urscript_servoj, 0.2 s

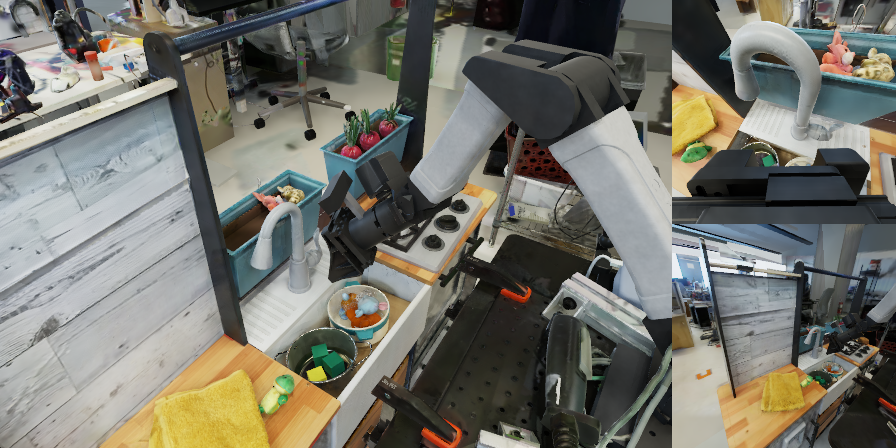R joints -13 139 72 18 -29 -23, 495 -50 195, 67 33 -66, 38 -92 -7, 26. Camera 132 436 777, 47 -63 -61, -80 -60 0
servoj([-0.2338, 2.4249, 1.2604, 0.3131, -0.4984, -0.4076])
rq_move(166)

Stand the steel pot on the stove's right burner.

servoj([-0.2136, 2.5368, 1.3179, 0.3057, -0.6354, -0.6543])
rq_move(167)
